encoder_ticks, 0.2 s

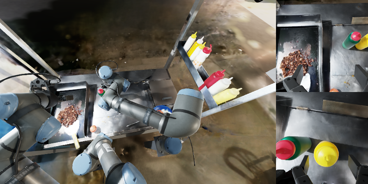R joints -36 -106 -87 -64 79 42, 529 109 244, 27 5 -96, 18 -98 0, 70. L joints -45 -53 -111 -84 70 40, 374 365 420, 49 1 -87, -1 -100 -1, 88. Camera 67 3 982, 46 -15 -88, -17 -98 8
1639,837,1054,1314,2948,2524,70,1532,1448,782,1096,2846,2509,88

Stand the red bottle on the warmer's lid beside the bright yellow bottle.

1639,841,1067,1298,2948,2524,70,1532,1448,782,1096,2846,2509,88
